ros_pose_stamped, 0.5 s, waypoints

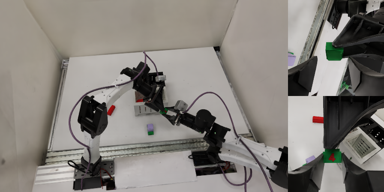R 194 -76 199, 59 80 -8, 79 -57 22, 31. L 216 -51 199, -42 -75 -50, -43 -32 84, 62. Camera -184 49 966, 53 -3 -85, -10 -100 -2
right_pose: {position: {x: 0.1944, y: -0.0757, z: 0.1992}, orientation: {x: -0.616, y: -0.401, z: -0.636, w: 0.235}}
right_gripper: {position: 0.0310}
left_pose: {position: {x: 0.2163, y: -0.0513, z: 0.1987}, orientation: {x: 0.810, y: -0.311, z: -0.071, w: 0.493}}
left_gripper: {position: 0.0623}

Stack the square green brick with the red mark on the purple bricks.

right_pose: {position: {x: 0.1942, y: -0.0759, z: 0.1981}, orientation: {x: -0.618, y: -0.402, z: -0.634, w: 0.235}}
right_gripper: {position: 0.0200}
left_pose: {position: {x: 0.2110, y: -0.0646, z: 0.1935}, orientation: {x: 0.812, y: -0.317, z: -0.054, w: 0.487}}
left_gripper: {position: 0.0634}
